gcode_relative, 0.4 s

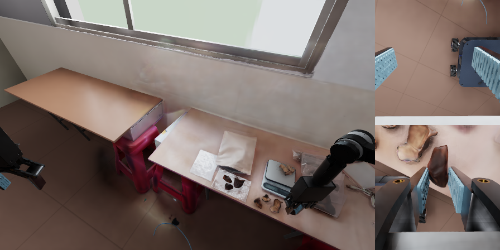R 407 -411 55, 0 0 -100, 2 -100 0, 24. L 363 445 315, -3 1 -100, 1 -100 -1, 84. Base. Camera 107 4 764, 75 -1 -66, -1 -100 0

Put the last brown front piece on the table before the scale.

T1 G91 G1 X-8.4 Y4.4 Z0.4 A0.1 B0.0 C0.8 S24.3
M100 (base) 0.0 0.0 -0.1
